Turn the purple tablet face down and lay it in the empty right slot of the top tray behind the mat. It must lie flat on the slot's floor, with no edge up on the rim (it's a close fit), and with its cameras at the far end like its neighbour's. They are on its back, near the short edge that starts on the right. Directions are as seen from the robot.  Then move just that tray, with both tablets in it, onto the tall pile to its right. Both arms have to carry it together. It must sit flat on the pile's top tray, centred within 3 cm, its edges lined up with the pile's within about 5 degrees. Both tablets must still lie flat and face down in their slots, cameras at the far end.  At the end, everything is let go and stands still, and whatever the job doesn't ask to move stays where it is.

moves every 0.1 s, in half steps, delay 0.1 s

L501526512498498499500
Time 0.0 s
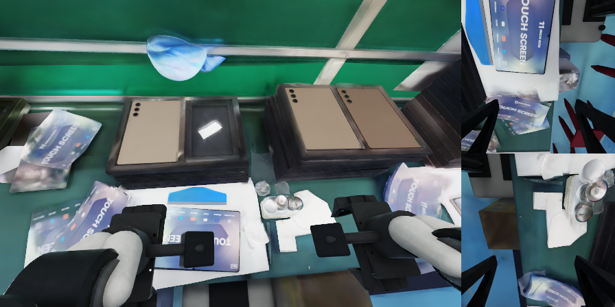C562 R564593252500600498496502600089e622506205 L473595247500600496505496400089e422508194

L499554526497494501500
L504594541494490499500
L509612554495490498500
L508620556495490498500
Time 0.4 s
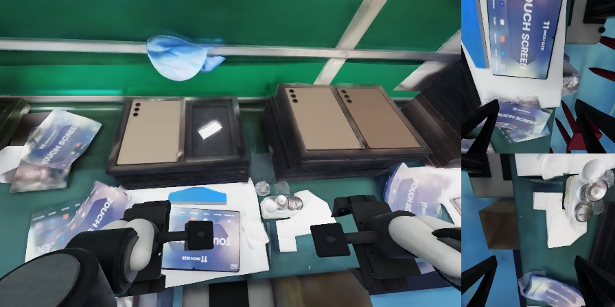C562 R564593252500600498496502600089e622506205 L472610253500600492511492401089e425517200

L515618550495492498500
L517610549495498498500
L520604548497504497500
L521590540497518497500
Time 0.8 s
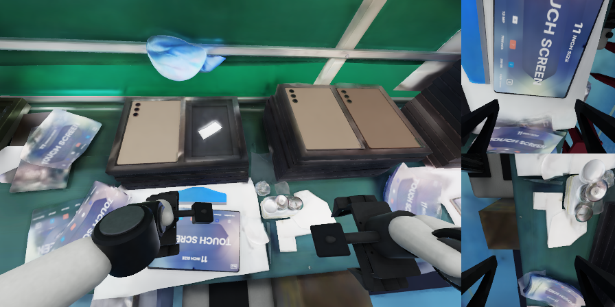C562 R564593252500600498496502600089e622506205 L472633263501599489513489401089e432534208

L522582534496526498500
L519560526498526499500
L518546519498522499500
L510522511498512499500
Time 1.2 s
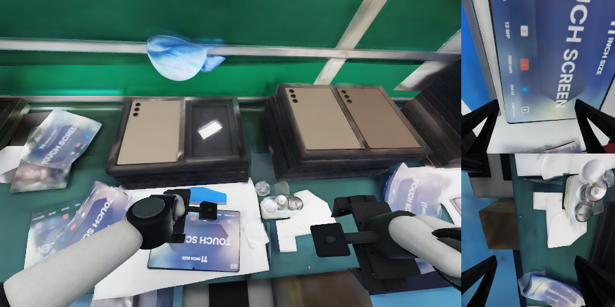C562 R564593252500600498496502600089e622506205 L475646268499599488495488401089e438542213

L506508505
L503500503
L503498503
L503498503
L503500503
L503498503
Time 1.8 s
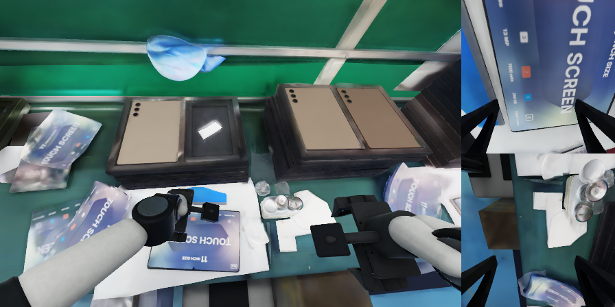C562 R564593252500600498496502600089e622506205 L476647269499599487493487401089e440543214

L501500503
hold
hold
hold
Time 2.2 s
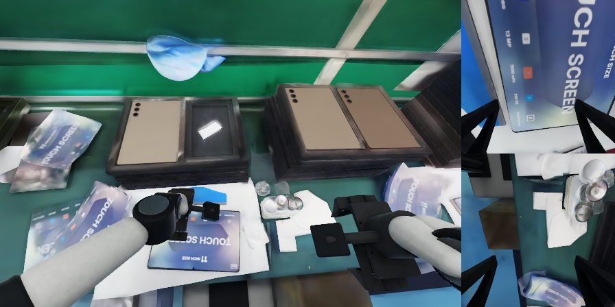C562 R564593252500600498496502600089e622506205 L476647269499599487494487401089e440543214

hold
R494498508 L500508500
R488496517501500503500 L500516500
R480496526504500506500 L501522498
R477494536506500507500 L503524497502498501500
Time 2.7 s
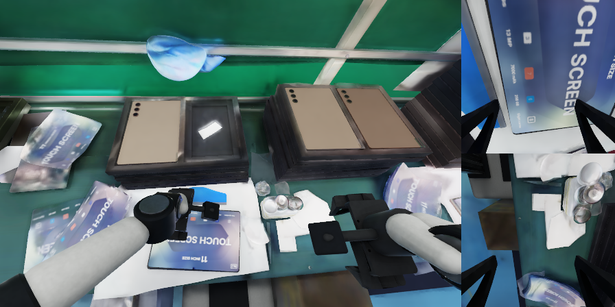C562 R562592254499600499496501600089e621506206 L475649269499599486494486401089e441544214

R474496534503498508500e486496522 L503518499
R470496533503498508500e483492523 L501514503
R472488542506498507500 L498508504
R469490539505498509500 L498504505
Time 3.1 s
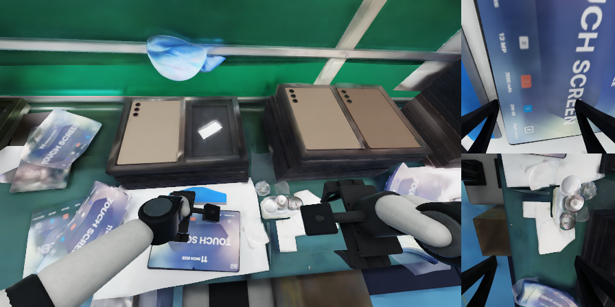C562 R557592260494600500495499600089e619507210 L476652268499599486495486401089e442546214

R471492540505498509500 L500506491501500498500
R471494535505498509500 L497508481498498499500
R470496533503498508500 L496506470498494499500
R472496533503498508500 L493504466499492502500
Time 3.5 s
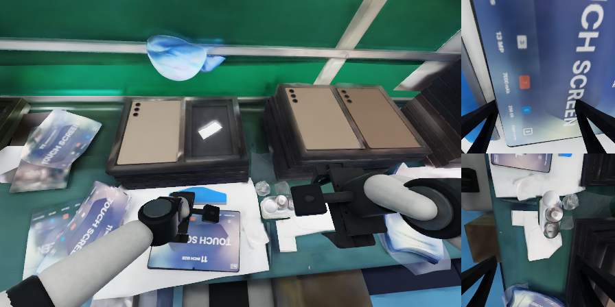C562 R553590268489599504494495600089e617509214 L476652267500599487495487401089e441546213

R469496534503498508500 L492506459499490502500
R469496534503500508500e485506519 L493508451498488499500
R469494534503498508500e485506519 L493508447498486499500
R469490539505498509500 L493508447497488501500
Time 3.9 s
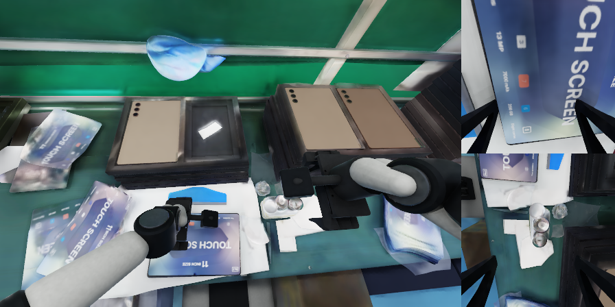C562 R547590274484599505494494600089e615511217 L475652261501599488503488401089e438546210

R470490537505498509500 L495508447496488500500
R471492540505498509500 L495508447496486500500
R470498533503498508500 L493508447497486501500
R471496535503500508500 L495508447497488501500
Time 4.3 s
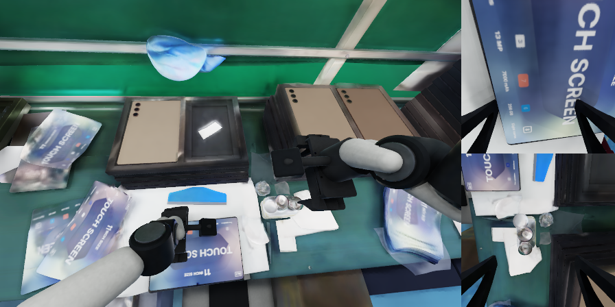C562 R542588282479597509494489599089e612513221 L474652255502599488511488401089e435546206

R469494534505498509500 L495508447496488500500
R471494535505498509500 L495506447496486500500
R472496533503498508500 L494506445496484500500
R471494535503498508500 L493506451497486501500
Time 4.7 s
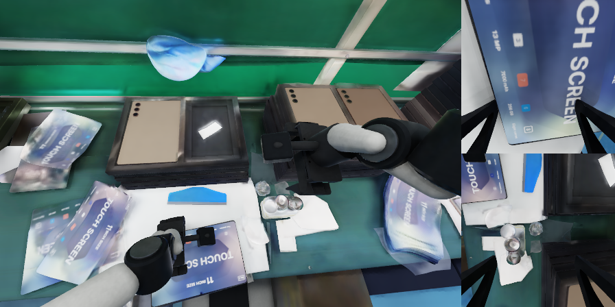C562 R537587289473596512494486599089e610516224 L474652247503599488519487403089e433546203

R469494534503498508500 L494506464497490501500
R469494534503498508500 L496504479
R472496533503498508500 L497498501
R472494533503498508500 L496492514502500501500
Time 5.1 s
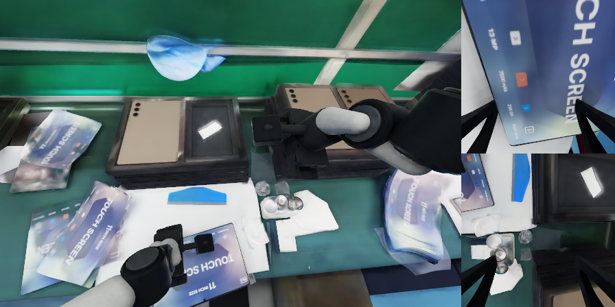C562 R532585296469594514494483598089e606519227 L474652244503599487522487403089e431545200

R471494535503498508500 L494450513500490491500
R471494535503498508500 L494410508497480483500
R471494535505498509500 L478412495495470478500
R470496533503498508500 L466442474491464476500
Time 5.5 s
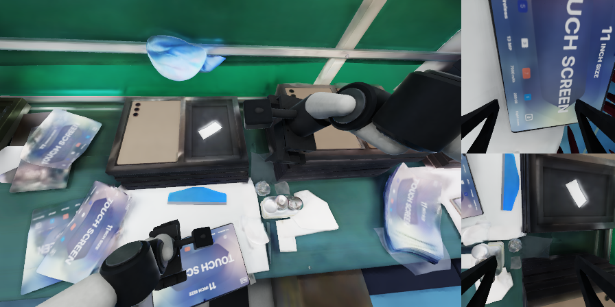C562 R527584303464592517494480598089e602522230 L474639246517598487531482407089e426540197

R472496533503500508500 L463466451489462471500
R469494534503500508500 L467476437488460468500
R469494534505498509500 L465476436489458466500
R469494534503498508500 L460474443489456466500
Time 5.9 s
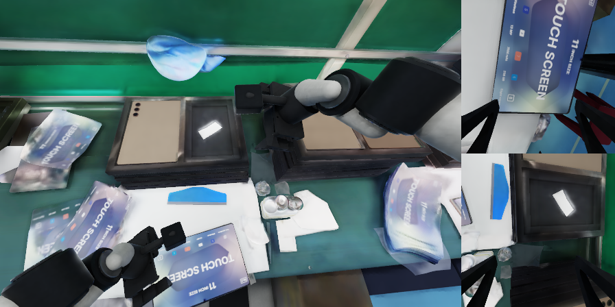C562 R521583310459589519494477597089e597525233 L470632238544589489549466420089e419528187

R472494533503498508500 L457476439487452466500
R472494533503498508500 L457478439488452464500
R470494533503498508500 L453482439487452466500
R470496533503498508500 L457486430483452464500
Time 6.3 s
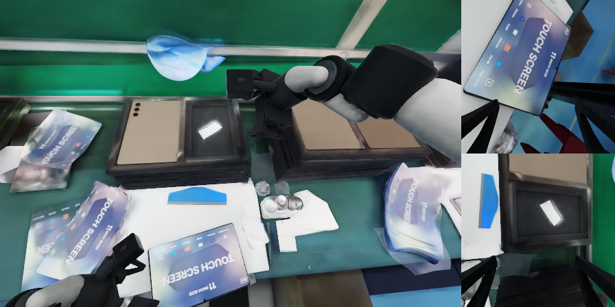C562 R517581318455587521495474596089e592527236 L464626228568573502559446440089e416516181

R470494533503498508500 L465488436485452460500
R472494533503498508500 L468490440485452460500
R475496526504498506500 L473498444485452460500
R478498519 L476504446485452460500
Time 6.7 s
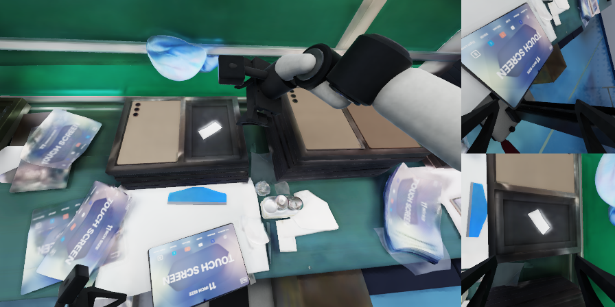C562 R512580324450584523495471596089e587528238 L459623217583551521555424465089e416513178

R487500510 L481514450485452460500
R496500505 L488522453486452459500
L499540462486452457500
L509554465486452457500
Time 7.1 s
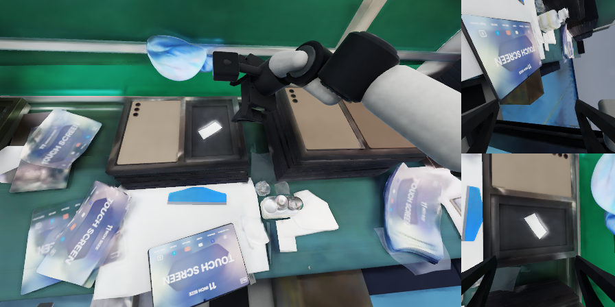C562 R510580325450583523495471595089e584529239 L455627210584530546539409489089e417522175

L517566468486452457500
L521572472486452457500
L518562480488460464500
L516548483492468470500
